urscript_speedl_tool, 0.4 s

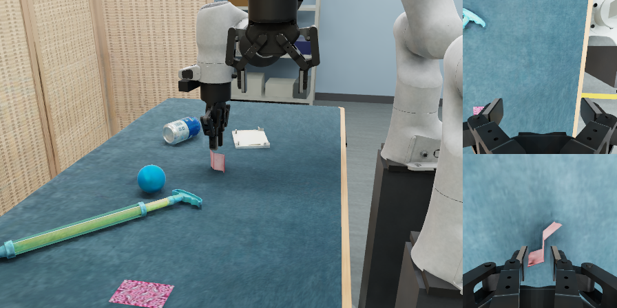R -40 388 1069, -1 100 0, 37 0 93, 25. L 66 171 718, 3 100 1, 99 -2 -16, 85. Camera 473, 0 37 93, 100 0 0

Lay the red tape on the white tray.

speedl(in_tool([-0.005, 0.007, 0.014, 0.00, 0.00, -0.01]), a=5) # right
rq_move(180) # right
speedl(in_tool([0.000, 0.000, 0.000, 0.00, 0.00, 0.00]), a=5) # left
rq_move(0) # left
